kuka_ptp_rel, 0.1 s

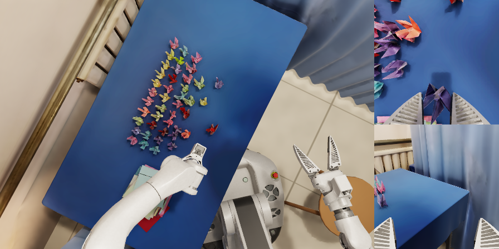R joints -129 3 8 -164 4 -18 7, 336 -249 210, 93 2 -38, 3 -100 0, 119. L joints -67 54 136 -125 -135 54 43, 347 220 99, 2 6 -100, -64 -76 -6, 41. Camera 444 184 1269, 5 0 -100, -21 -98 -1

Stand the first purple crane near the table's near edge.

L: PTP_REL {A1 4.31, A2 -2.55, A3 -3.72, A4 -3.31, A5 3.81, A6 0.88, A7 -0.24}
L: GRIP(40.0)
